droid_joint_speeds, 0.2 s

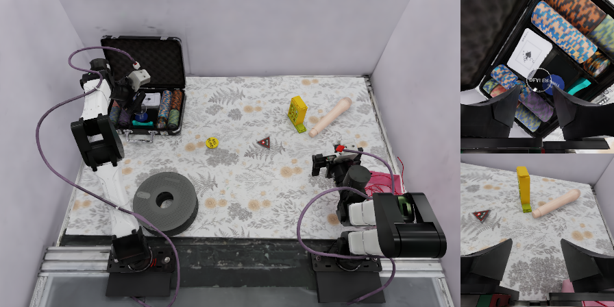R joints 0 77 2 66 -7 -6, 320 -290 95, 98 11 -15, 13 -99 9, 91. L joints 16 145 133 -53 31 65, 571 402 72, 49 -40 -77, -78 -60 -19, 62. Camera -181 22 943, 51 1 -86, 0 -100 -2

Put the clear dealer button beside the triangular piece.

[0.00, 0.00, 0.00, 0.00, 0.00, 0.00, 0.00, 0.00, -0.01, -0.03, 0.02, 0.01, 0.01, 0.33]
